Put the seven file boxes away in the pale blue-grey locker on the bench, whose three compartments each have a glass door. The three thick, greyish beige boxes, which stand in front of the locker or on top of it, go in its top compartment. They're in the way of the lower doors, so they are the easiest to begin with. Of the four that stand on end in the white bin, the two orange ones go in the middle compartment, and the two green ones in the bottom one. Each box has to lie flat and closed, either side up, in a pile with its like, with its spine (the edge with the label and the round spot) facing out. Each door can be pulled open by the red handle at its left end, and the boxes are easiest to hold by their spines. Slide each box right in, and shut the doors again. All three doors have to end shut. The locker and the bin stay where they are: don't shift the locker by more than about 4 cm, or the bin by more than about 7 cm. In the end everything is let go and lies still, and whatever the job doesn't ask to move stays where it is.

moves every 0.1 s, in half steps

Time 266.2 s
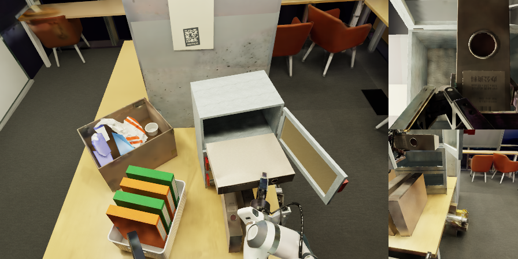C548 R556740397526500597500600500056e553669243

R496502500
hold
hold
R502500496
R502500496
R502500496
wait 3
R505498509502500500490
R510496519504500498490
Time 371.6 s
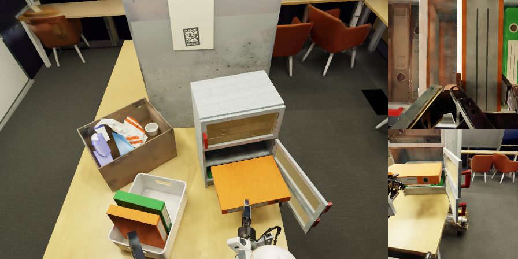C548 R540780387512499599503600501045e545673271

R496500496
R496500496
R496500496
hold
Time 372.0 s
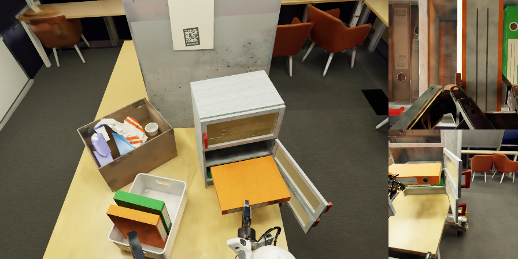C548 R539780387512499599502600501045e546673271

hold
hold
hold
hold
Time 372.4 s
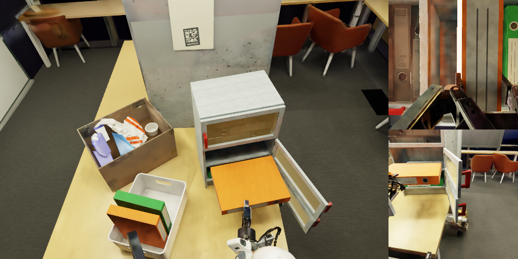C548 R539780387512499599501600501045e546673270

hold
hold
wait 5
R498498516
R497498528
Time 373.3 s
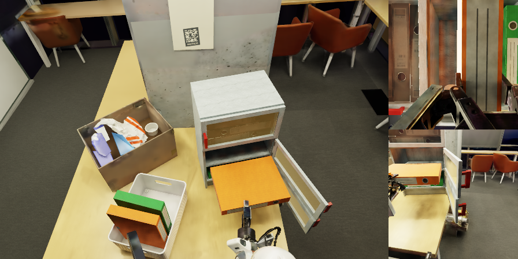C548 R539780387512499599501600501045e546673270

R495498542
R492502551
R491506557
R491514559
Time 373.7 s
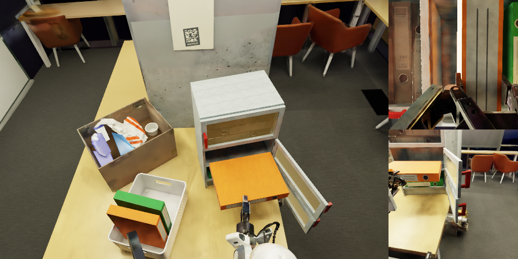C548 R538778392512499599500600501045e546673272

R490518565
R490520569
R487520591
R483520609497500494490
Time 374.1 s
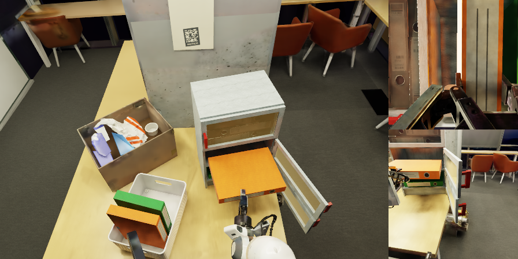C548 R537777401512499599499600501045e544675276

R481522629497500494490
R479524641499500494490
R479526647499500494490
R476530648499500494490
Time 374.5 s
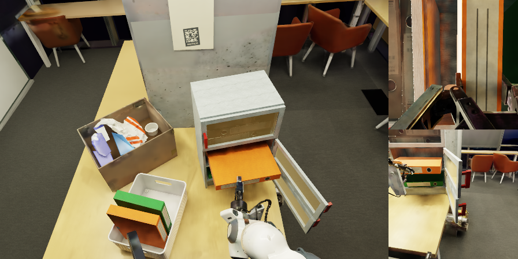C548 R534776418512499599499600501045e541680285

R475538644497500494490
R475542640497500494490
R478548620
R482552601
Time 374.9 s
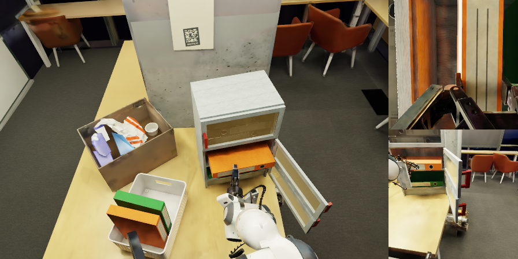C548 R531778435511499599500600501045e538687295

R486548571
R490544547e467546540
R493534529498502496524e468534528
R491528521498502496524
